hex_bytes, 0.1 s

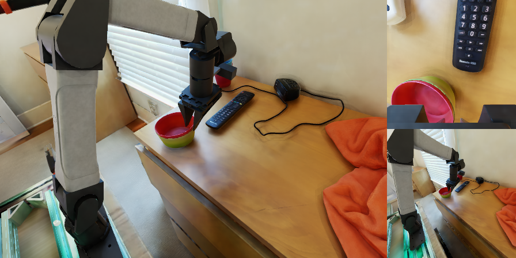R -72 382 508, -17 97 18, 78 24 -57, 23. Camera 453, -10 61 78, 99 17 0

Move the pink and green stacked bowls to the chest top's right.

8087FD805800800800AE1
